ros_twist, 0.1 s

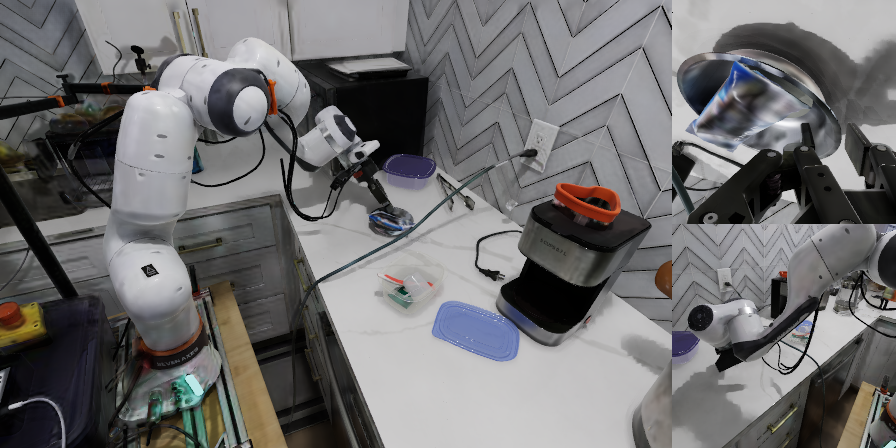R 642 145 32, 34 -55 -76, 52 79 -34, 31. Camera 116 -560 583, 36 74 -58, 89 -45 -2

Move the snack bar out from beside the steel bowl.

twist: {linear: {x: -0.042, y: 0.032, z: 0.090}, angular: {x: 0.20, y: 0.03, z: -0.19}}
gripper: {position: 0.031}
